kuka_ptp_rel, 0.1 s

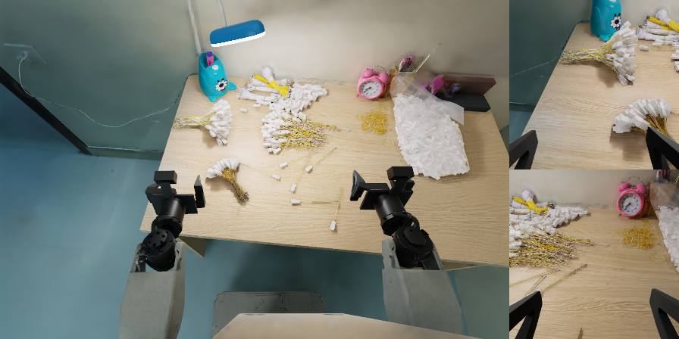R joints 31 -3 -3 126 -4 -26 1, 447 -248 170, 94 -1 -34, -1 -100 -1, 89. L joints -31 3 4 -125 4 26 0, 442 256 151, 92 2 -38, 2 -100 0, 89. Torso joints -228. Base. Head 0 63. Camera 161 58 762, 45 0 -89, 0 -100 0

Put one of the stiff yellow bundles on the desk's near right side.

SET_base({forward 4.8, left -0.1, turn_left 0.00})
